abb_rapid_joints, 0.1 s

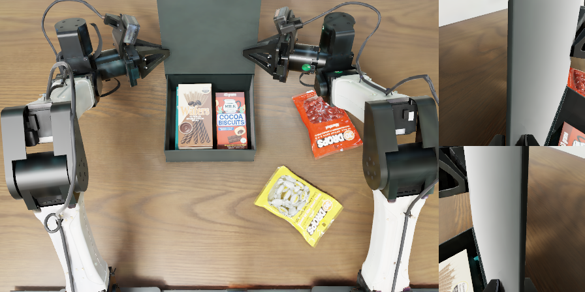R joints 7 133 83 28 -68 2, 512 -31 136, 24 96 -15, 89 -28 -37, 11. L joints 7 128 79 17 74 9, 508 149 137, 35 -92 -16, -85 -39 37, 9. Camera 34 47 903, 33 -2 -95, -1 -100 2
T_ROB_R: MoveAbsJ [7.4,132.5,83.0,27.8,-67.9,2.1], vmax, fine, tool0;
T_ROB_R: g_MoveTo 10.6;
T_ROB_L: MoveAbsJ [6.5,128.4,78.9,17.1,73.8,9.2], vmax, fine, tool0;
T_ROB_L: g_MoveTo 9.1;

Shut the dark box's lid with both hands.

T_ROB_R: MoveAbsJ [7.1,126.2,78.0,22.5,-69.5,-26.9], vmax, fine, tool0;
T_ROB_R: g_MoveTo 8.8;
T_ROB_L: MoveAbsJ [7.2,121.4,75.1,5.7,76.5,44.0], vmax, fine, tool0;
T_ROB_L: g_MoveTo 8.4;
